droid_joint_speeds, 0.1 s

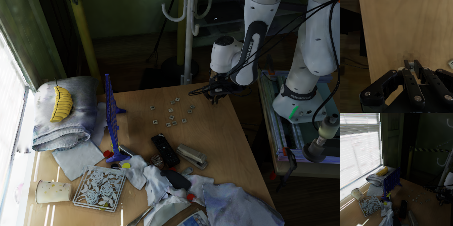R joints -4 11 -3 -167 2 177 71, 325 -41 35, 0 -1 -100, 98 21 -1, 17. Camera 483 876 1020, 4 -65 -76, -100 -6 0

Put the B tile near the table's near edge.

[-0.01, 0.12, 0.02, 0.04, 0.00, 0.08, 0.01, 1.00]
